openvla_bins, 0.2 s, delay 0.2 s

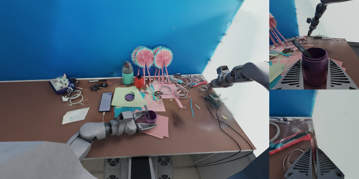R 592 -27 847, 20 15 97, 98 -3 -20, 11. L 95 169 630, 89 -7 45, 38 68 -63, 83. Base. Head 0 47. Camera 627, 0 -68 -74

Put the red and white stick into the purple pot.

127 122 124 129 128 128 0 128 128 128 128 128 128 90 128 128 128 128 128
